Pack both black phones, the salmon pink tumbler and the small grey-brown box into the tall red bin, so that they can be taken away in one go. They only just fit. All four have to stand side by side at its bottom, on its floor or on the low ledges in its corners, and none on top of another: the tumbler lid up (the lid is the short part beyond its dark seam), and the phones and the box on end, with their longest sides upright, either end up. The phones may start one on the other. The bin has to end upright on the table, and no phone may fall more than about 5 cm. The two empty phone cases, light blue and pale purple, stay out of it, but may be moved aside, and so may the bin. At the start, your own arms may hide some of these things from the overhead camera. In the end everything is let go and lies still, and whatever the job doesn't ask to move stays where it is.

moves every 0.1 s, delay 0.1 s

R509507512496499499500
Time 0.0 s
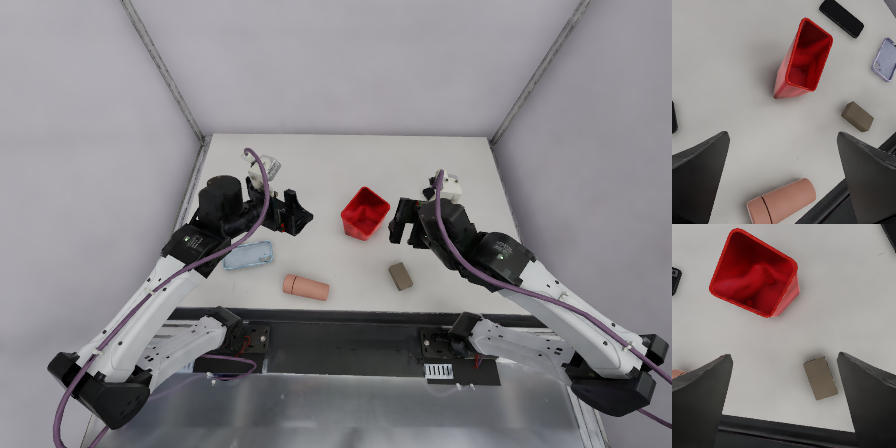C560 R544653338483556581597523504090 L478649346561538569579469447091

R517515523492498498500
R529527541485494495500
R530533550480488494500
R527536556476481493500
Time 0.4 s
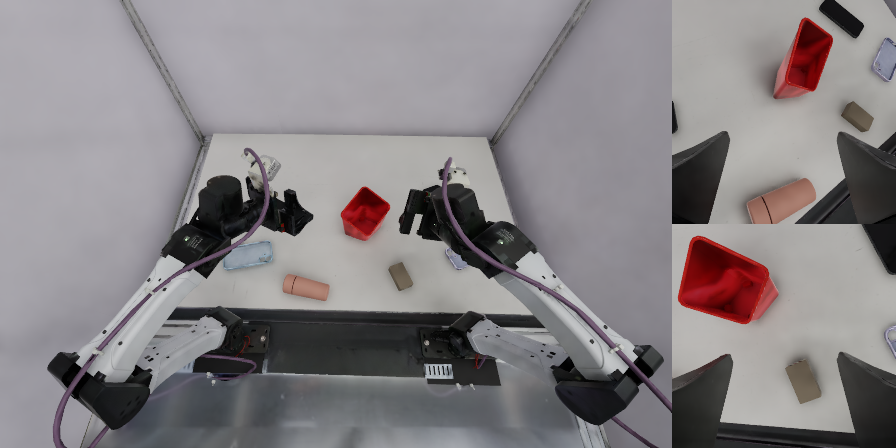C560 R556661348491568572598518496090 L478649346561538569579469447091

R523533560475475494500
R523531558475472493500
R527529555476472493500
R530532553478473491500
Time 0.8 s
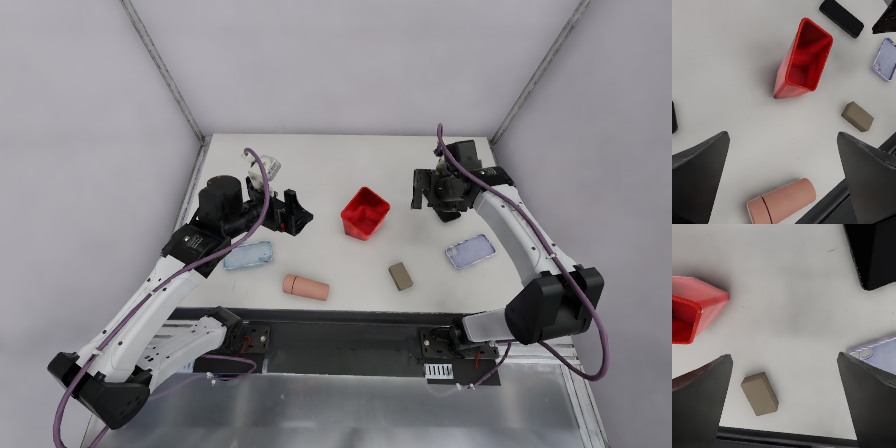C560 R566675370488588546599510507090 L478649346561538569579469447091

R534536551478474490500
R536540547480475490500
R537540547481477490500
R534539541485480491500
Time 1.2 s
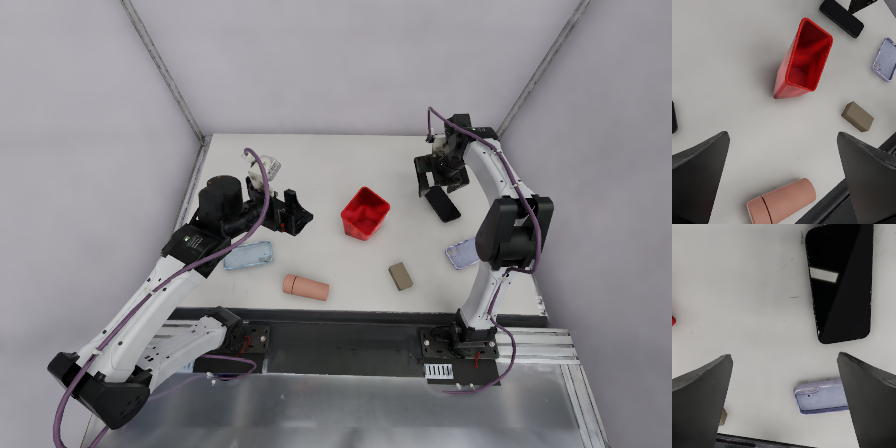C560 R577689390491596526597503525090 L478649346561538569579469447091

R531537537487483493500
R523532523490488495500
R517526515493492496500
R510515500494496497500
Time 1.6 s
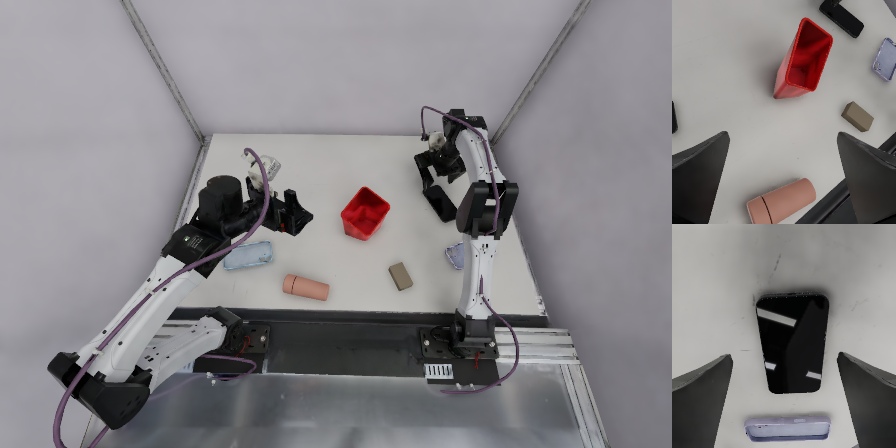C560 R584702404492598517593501537090 L478649346561538569579469447091

R506503495496497498500
R504497495
R503495497
R503495498
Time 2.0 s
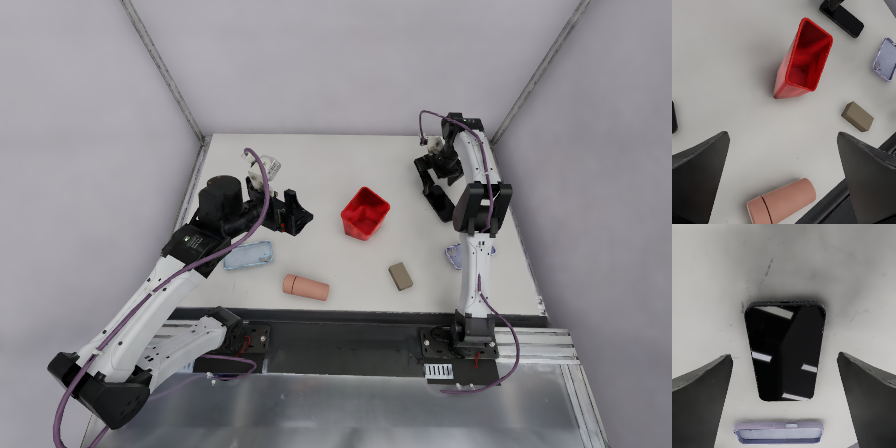C560 R585704404493599514592501539090 L478649346561538569579469447091

R503495498
R503497498
R502500497
R502501498
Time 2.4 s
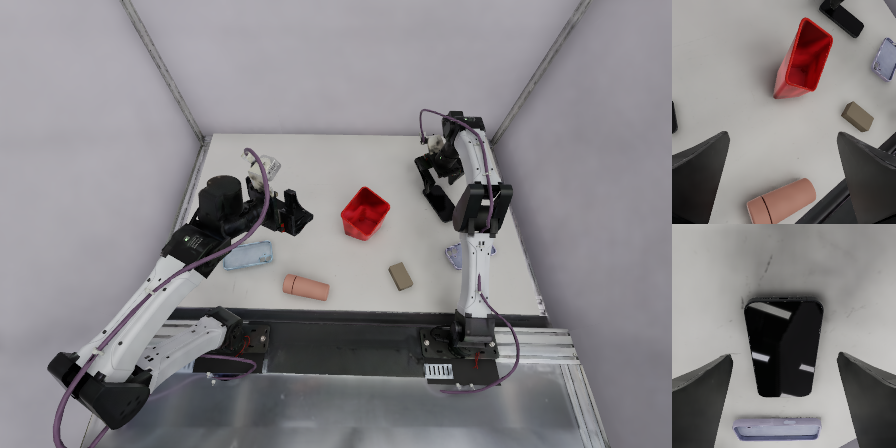C560 R585703403493599514592500540090 L478649346561538569579469447091

hold
hold
hold
hold
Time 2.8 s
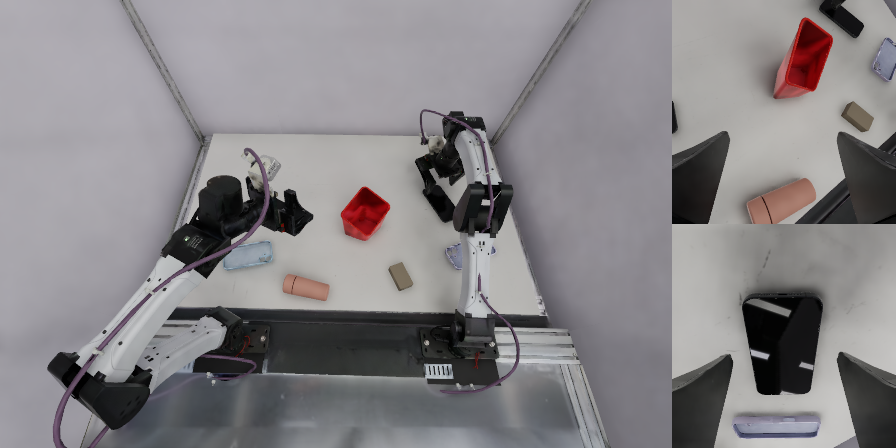C560 R586703403494599513592500540090 L478649346561538569579469447091

hold
R497509504
R495515506
R494519508
R494516508
R495513508
R495510508
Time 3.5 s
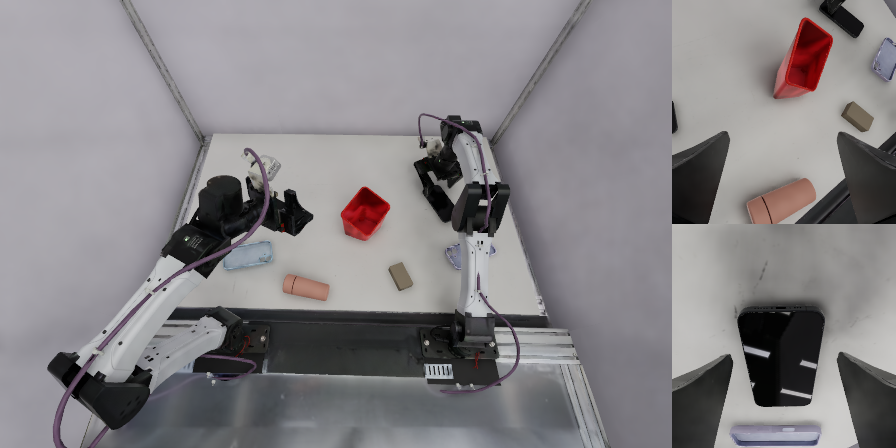C560 R586707404494599512592501540090 L478649346561538569579469447091

R494511508
R494512507
R493512507
R493510508
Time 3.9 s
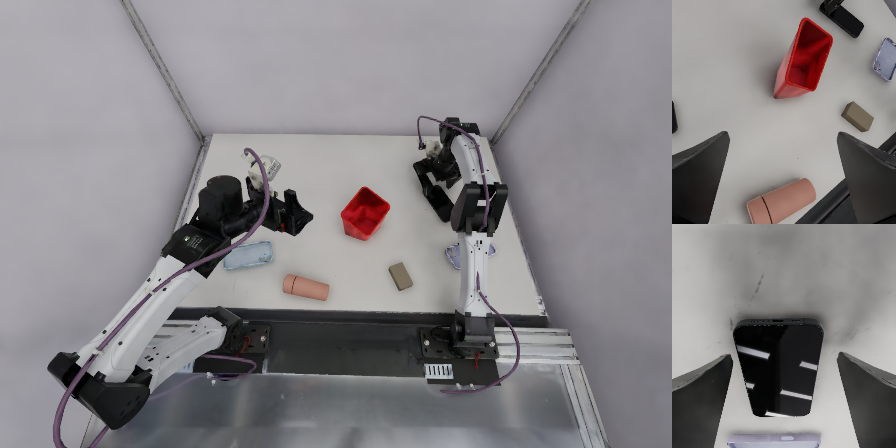C560 R586710405494599512592501540090 L478649346561538569579469447091

R492507508
R493504508
R493501506
R493500506
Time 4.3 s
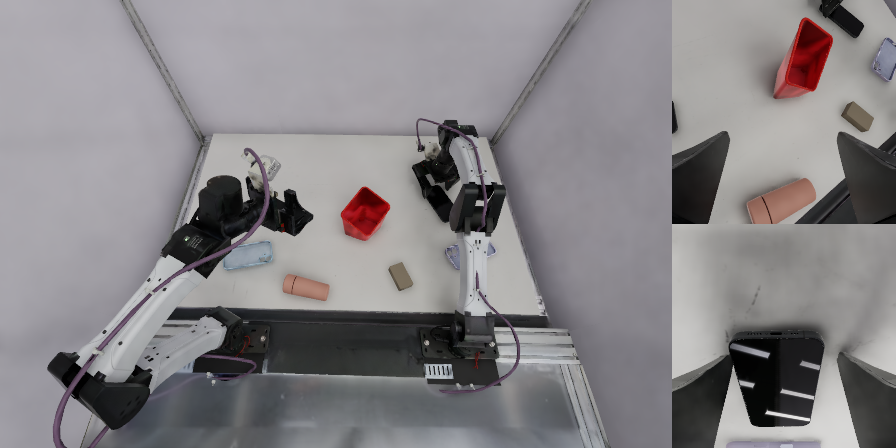C560 R586713406494599512592501540090 L478649346561538569579469447091

R492499505
R492499505
R493499504
R494499503
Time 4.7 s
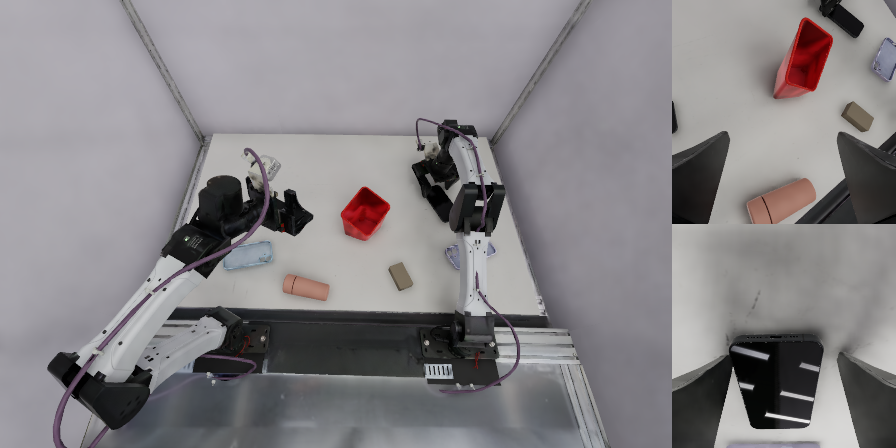C560 R585713406494599513592500540090 L478649346561538569579469447091

R496500502
hold
hold
hold
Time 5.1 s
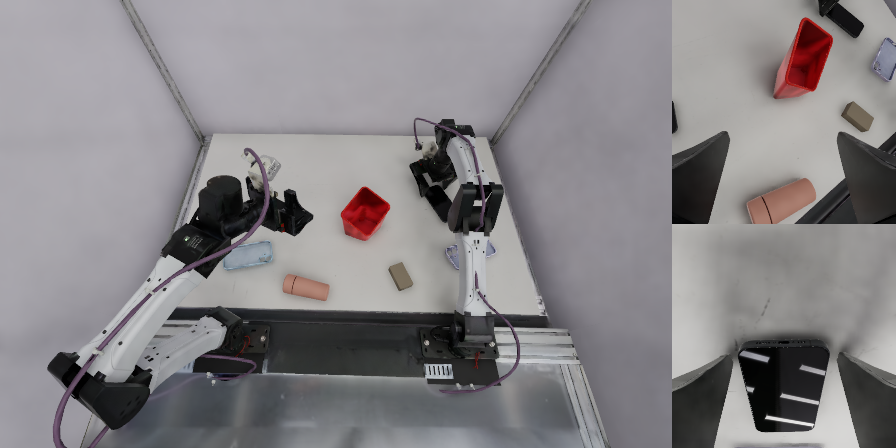C560 R584713407494599514592500539090 L478649346561538569579469447091

hold
R502499499499500500460
R503499499499500500460
R503499499499500500460
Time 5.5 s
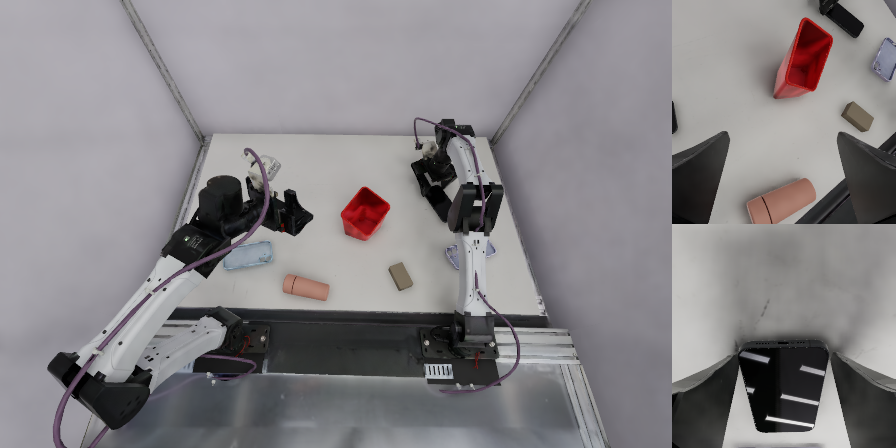C560 R584713408494599515592500539075 L478649346561538569579469447091

R502499495498500500460
R501486490498500500460
R500472485498500500460
R496450477501499501490
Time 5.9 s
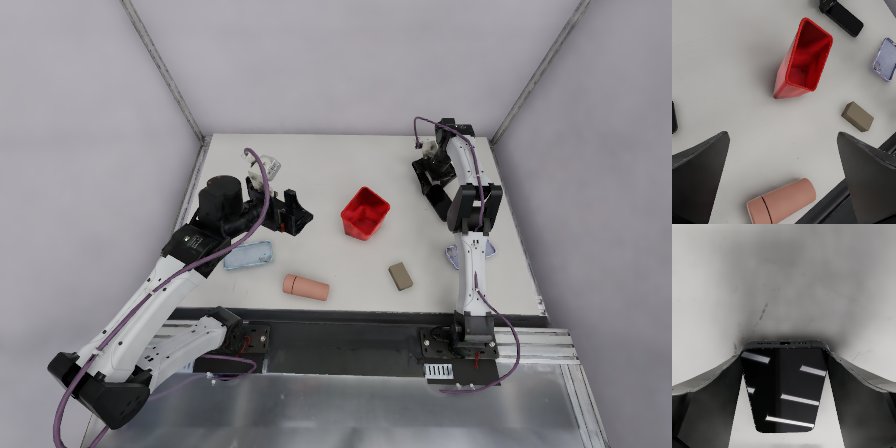C560 R584712408494599514592500539071 L478649346561538569579469447091

R493428470504497503490
R486407466513495506490
R480394470523492508490
R471399469530489513490
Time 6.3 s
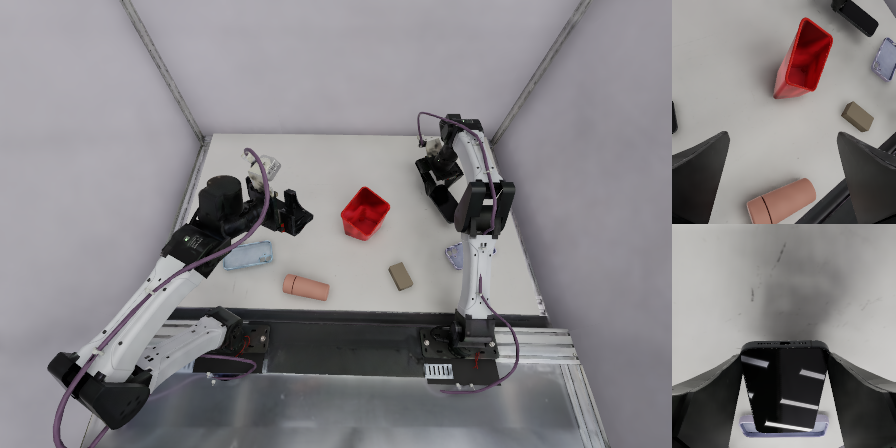C560 R583695397492598517592501540071 L478649346561538569579469447091

R464409472534486515490
R459423475537485519490
R456432478539484520490
R454438480541485523490
